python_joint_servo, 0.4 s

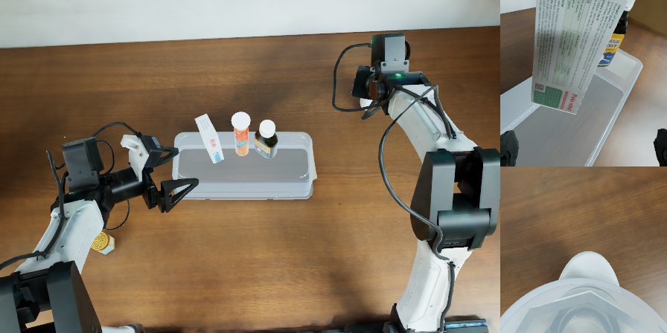R joints 0 123 94 -27 10 14, 551 -277 86, 55 -18 -81, -28 -96 2, 35. L joints 9 91 45 -9 69 38, 341 152 156, 37 -88 -29, -85 -45 29, 86. Camera 42 34 909, 36 -2 -93, -5 -100 0
right.servo_j([0.003, 2.152, 1.645, -0.477, 0.181, 0.251])
right.gripper.move(0.035)
left.servo_j([0.165, 1.595, 0.786, -0.150, 1.203, 0.655])
left.gripper.move(0.086)

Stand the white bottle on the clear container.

right.servo_j([0.007, 1.863, 1.458, -0.496, 0.043, 0.061])
right.gripper.move(0.031)
left.servo_j([0.277, 1.475, 0.913, -0.588, 0.970, 0.804])
left.gripper.move(0.080)
